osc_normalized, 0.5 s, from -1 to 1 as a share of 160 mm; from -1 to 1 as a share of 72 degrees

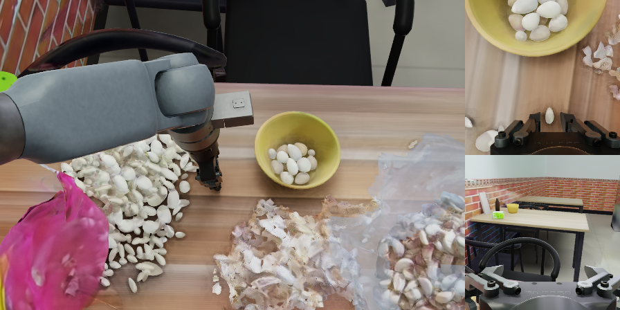R 423 -323 310, 93 28 -24, 29 -96 2, 103. L 539 136 12, 4 -13 -99, -97 -24 0, 27. Camera 105 50 945, 46 6 -88, 13 -99 0

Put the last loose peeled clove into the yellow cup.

[0.000, 0.000, 0.000, 0.000, 0.000, 0.000, -1.00, 0.000, 0.001, -0.001, -0.002, -0.001, 0.001, 0.96]
